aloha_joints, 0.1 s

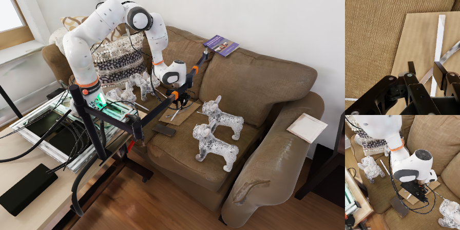R joints -30 56 -8 -115 -6 169 -40, 404 -354 122, -11 -10 -99, -19 98 -8, 31. Camera -531 -898 1138, 59 38 -71, 55 -84 0
[-0.530, 0.969, -0.140, -2.002, -0.100, 2.952, -0.706, 0.35]

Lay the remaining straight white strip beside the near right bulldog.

[-0.517, 1.024, -0.141, -2.025, -0.088, 3.044, -0.685, 0.35]
